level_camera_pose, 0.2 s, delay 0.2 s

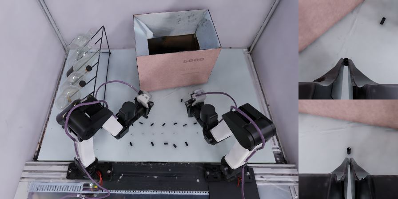R 164 897 512, -38 23 90, 92 2 39, 3. L -13 899 511, 64 21 74, 76 0 -65, 8. Camera 954, -2 86 51, 100 3 0
R541724378462523590592502539003 L497725378564521574576500435008

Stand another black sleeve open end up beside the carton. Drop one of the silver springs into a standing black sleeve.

R540722378459519589591500542001 L497725378564521574576500435000
